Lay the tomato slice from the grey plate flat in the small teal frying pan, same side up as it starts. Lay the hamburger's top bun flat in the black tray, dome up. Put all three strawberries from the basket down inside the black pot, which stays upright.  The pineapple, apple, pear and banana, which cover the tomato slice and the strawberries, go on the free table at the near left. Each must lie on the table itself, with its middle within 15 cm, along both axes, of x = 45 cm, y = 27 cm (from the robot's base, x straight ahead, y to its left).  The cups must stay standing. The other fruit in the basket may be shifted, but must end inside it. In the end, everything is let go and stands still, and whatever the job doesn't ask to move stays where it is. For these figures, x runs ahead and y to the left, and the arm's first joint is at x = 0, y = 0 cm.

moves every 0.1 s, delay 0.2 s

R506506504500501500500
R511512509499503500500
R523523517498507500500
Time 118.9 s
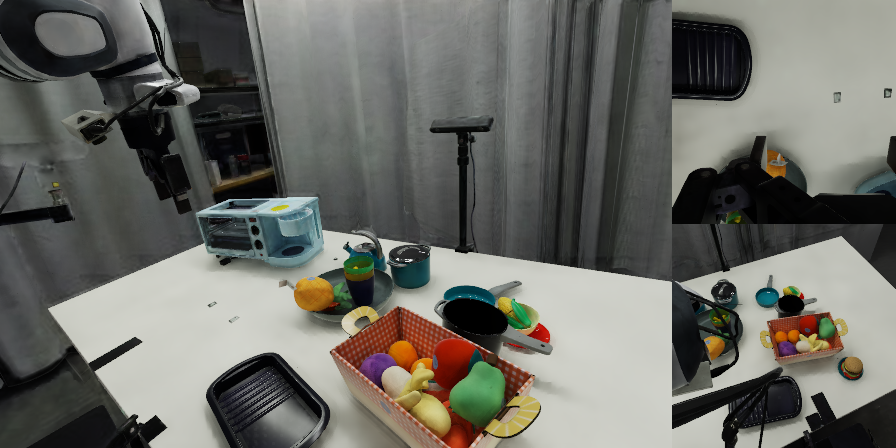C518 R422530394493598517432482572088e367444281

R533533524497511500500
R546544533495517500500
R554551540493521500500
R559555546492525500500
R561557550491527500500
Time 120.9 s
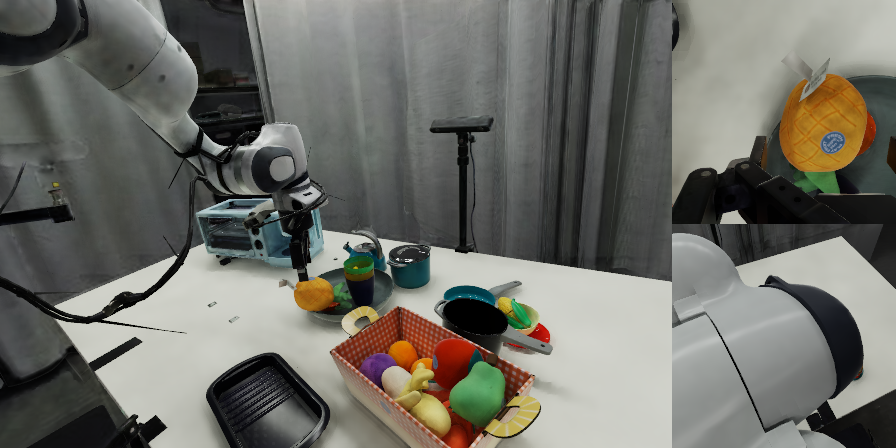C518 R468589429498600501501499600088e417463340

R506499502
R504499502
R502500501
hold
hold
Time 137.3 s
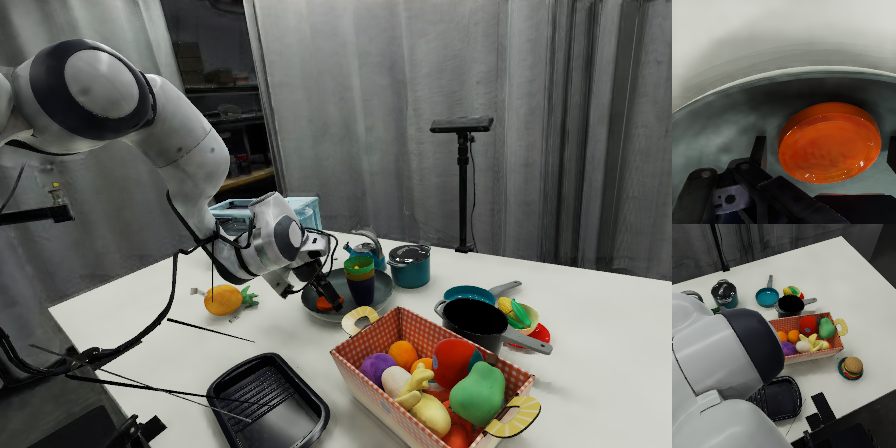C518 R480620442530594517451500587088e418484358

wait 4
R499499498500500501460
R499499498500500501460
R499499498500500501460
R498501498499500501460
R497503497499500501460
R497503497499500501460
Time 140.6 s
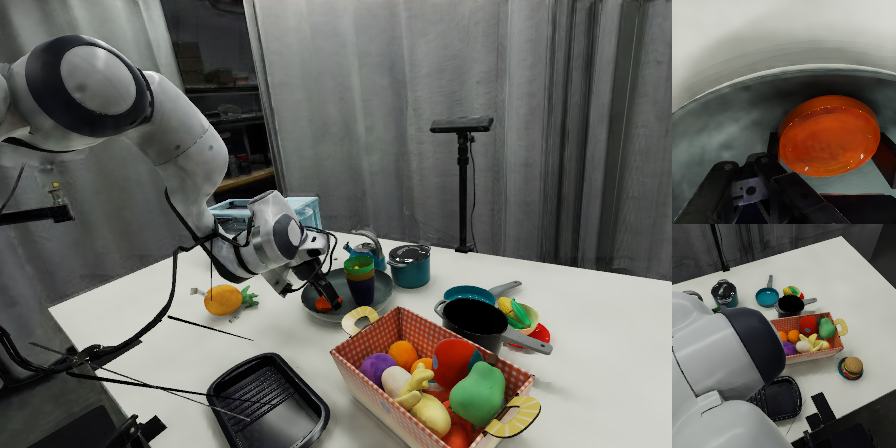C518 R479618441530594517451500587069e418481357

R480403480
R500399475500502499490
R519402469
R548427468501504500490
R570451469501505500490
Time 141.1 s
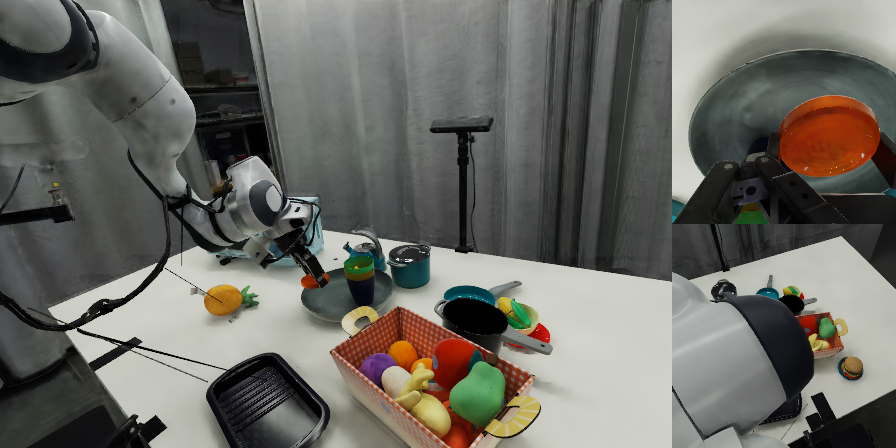C518 R474595437530594516451501587069e413467347

R584476474501505501490
R591493483501505501490
R595500492502505501490
R598504499502505500490
R600506503503505500490
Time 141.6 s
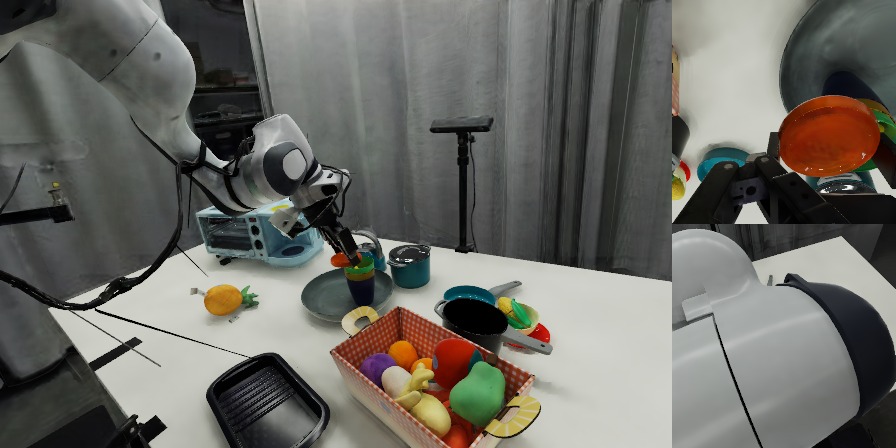C518 R499581423531594513457502590069e417461336

R601506504503505500490
R602509504503504499490
R602512504503504499490
R594521505503503499490
R587528507503503499490
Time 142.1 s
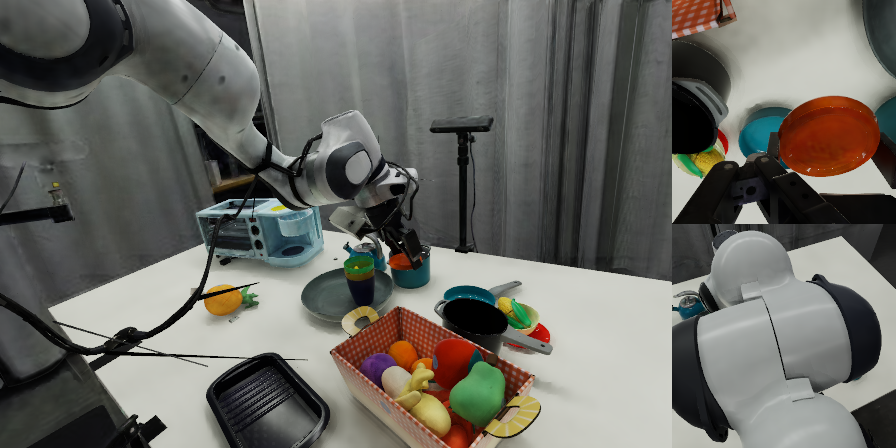C518 R532584416531595510463502593069e432474338

R568534511503502499490
R552537514503501499490
R535530517503500498490
R524522517503500498490
R517508516503499498490
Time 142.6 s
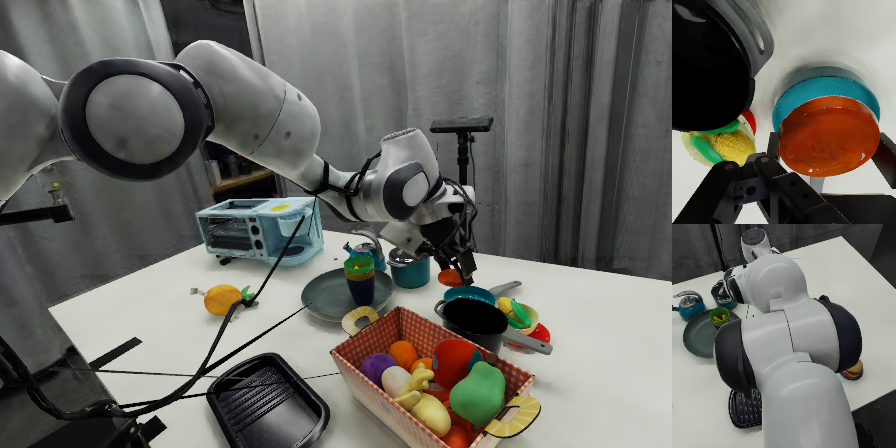C518 R555597412530595509467502594069e445494340

R513497514503499498490
R511490513503499498490
R510488511
R509489510
R508491509
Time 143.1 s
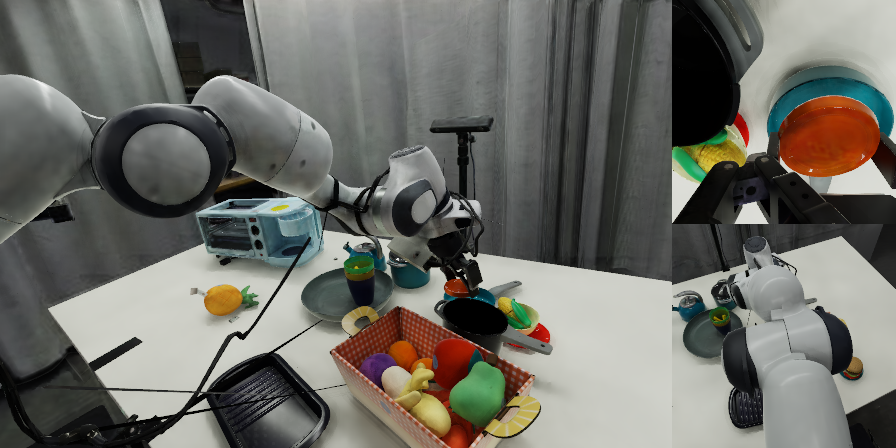C518 R558603414531595509467502594069e448503341

R507493507
R505496505
R503499503
hold
hold
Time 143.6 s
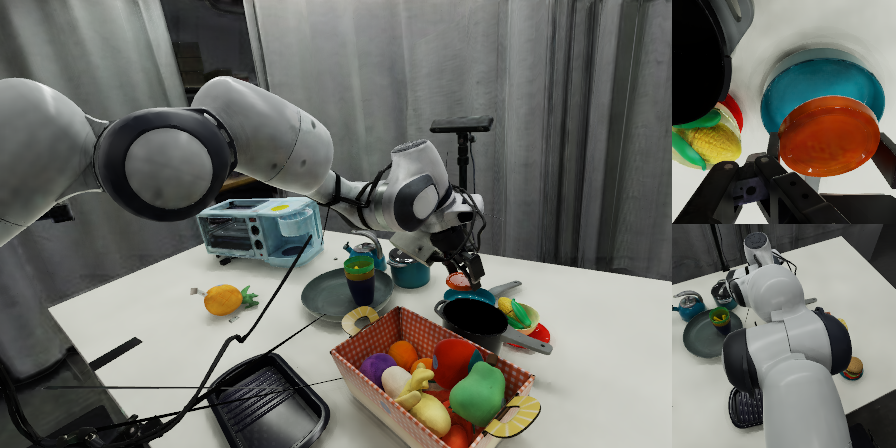C518 R560601416532594512466500594069e448504342

hold
hold
hold
hold
hold
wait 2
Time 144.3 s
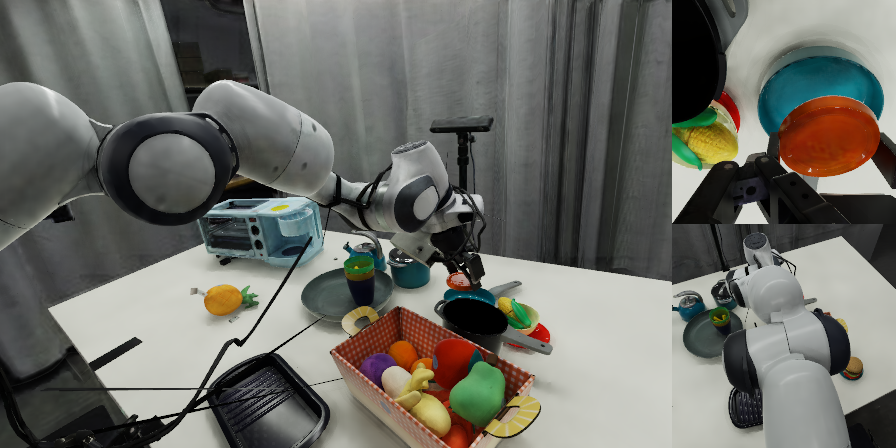C518 R560601417532594512466500594069e448505342

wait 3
R501504501
R504509503
R507515505
R510521507
R512526509
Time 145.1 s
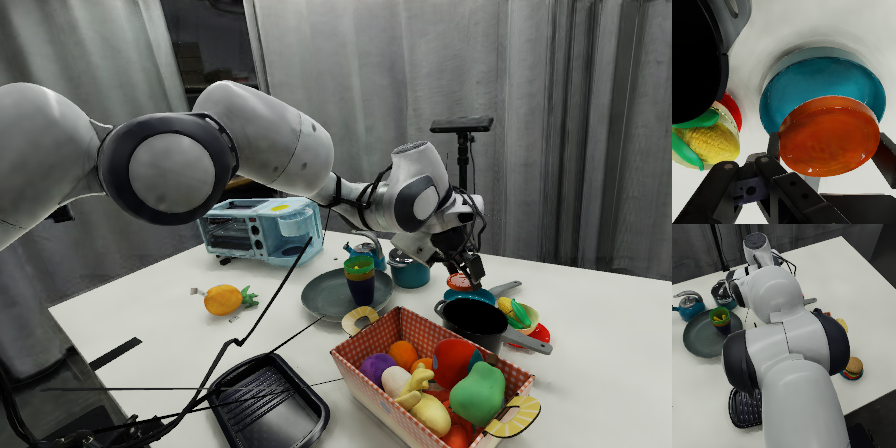C518 R560602417532594511466500594069e448507342

R514530509
R513529508
R511528507
R509525505
R508522504
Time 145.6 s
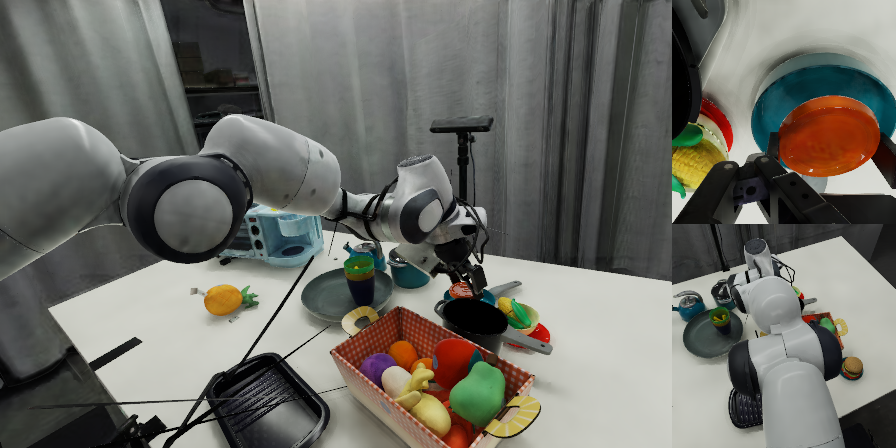C518 R562610418531595511466500594069e449517343

R505516501
R503511500
R503506499
R504502500
R504501500501500499514
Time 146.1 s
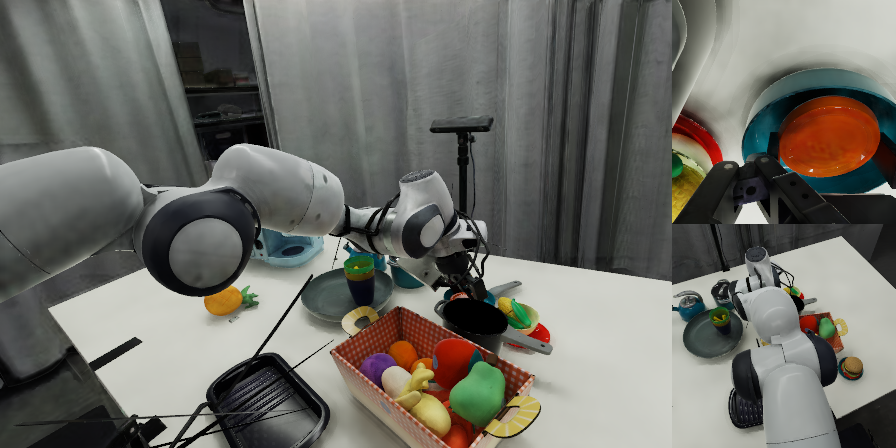C518 R562616419531595511466500594069e449526343

R504501500501500499506
R504501500501500499506
R504502500
R504502500
R503502500
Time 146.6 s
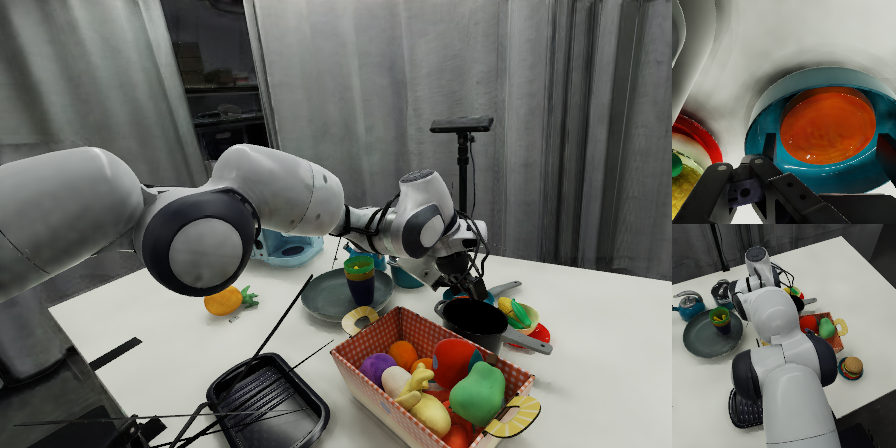C518 R562616419531594511466500594075e449526343

R503502500
R502501500
R502500500
hold
hold
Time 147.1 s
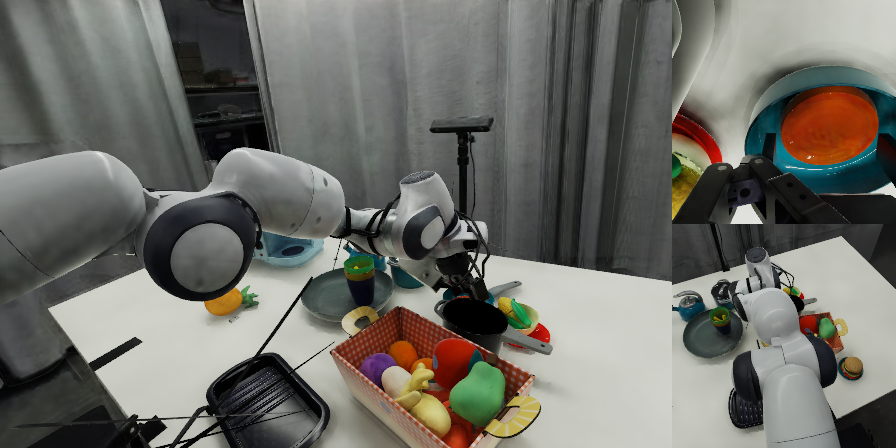C518 R563617419531594511466500594075e449527343

hold
hold
hold
hold
hold
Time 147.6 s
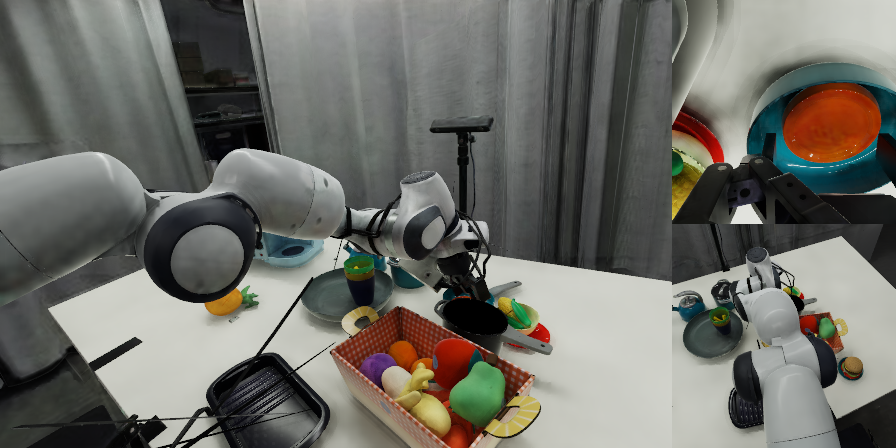C518 R563617419532594511466500594075e449527343

R498491499
R497482498
R495462496499503501500
R491445493497505503500
R481429481494514505500
R469420468490522508500
R451428451486530511476
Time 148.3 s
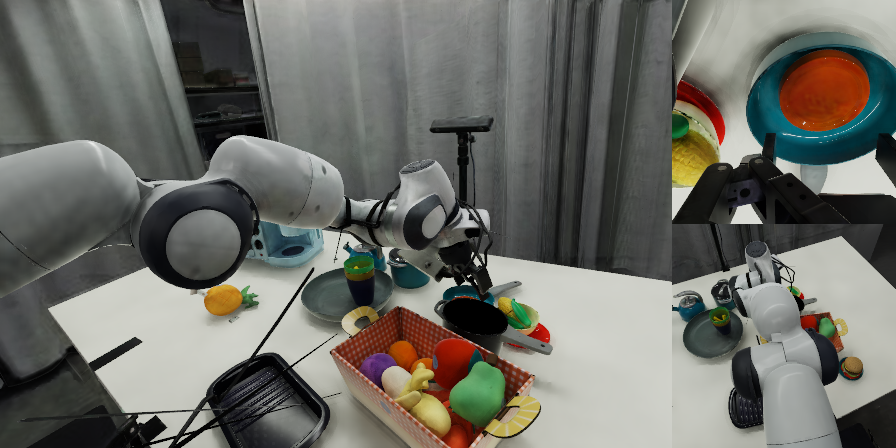C518 R565608420534593513467499595075e449521343

R437437437484535512476
R427456424483540513478
R421470415482543513488
R418482410482544513500
R418487410482544512500
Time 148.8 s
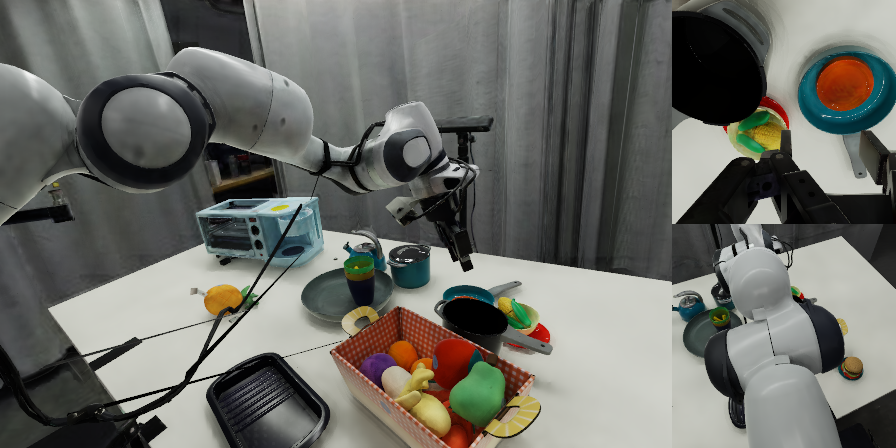C518 R554585407525596490501510600052e442496345

R418489411483542511500
R418490414484541510500
R422492421486535509500
R426495427488531507500
R436500438491523505500
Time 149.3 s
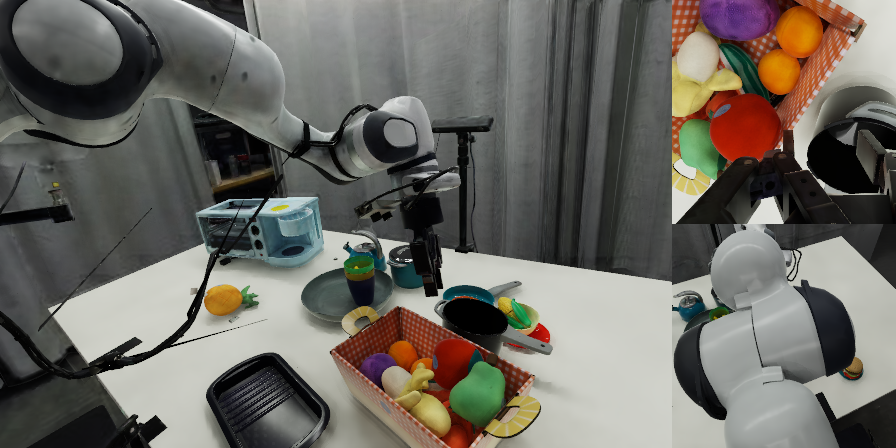C518 R531583379500594465544532584051e434481343

R444505447493518504500
R456507462495512503500
R466508473497508501500
R477503484499505499500
R483499490499504499500
